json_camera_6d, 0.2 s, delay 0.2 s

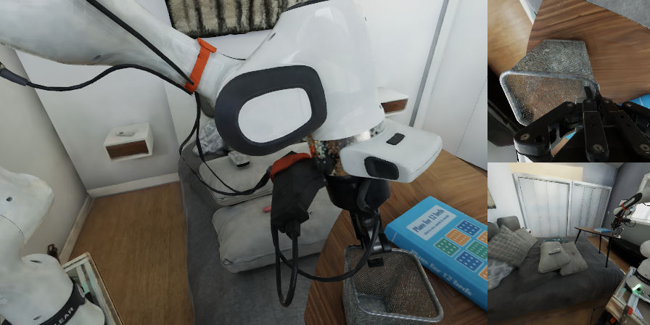R 194 140 383, 36 86 38, 14 -45 88, 5. Camera 393, -6 -85 -52
{"arm": {"position": [0.194, 0.140, 0.383], "rotation": [-0.924, 0.261, 0.280, 0.141, -0.448, 0.883], "gripper": 0.005}}

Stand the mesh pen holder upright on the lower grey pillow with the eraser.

{"arm": {"position": [0.195, 0.142, 0.382], "rotation": [-0.928, 0.256, 0.272, 0.136, -0.446, 0.884], "gripper": 0.000}}
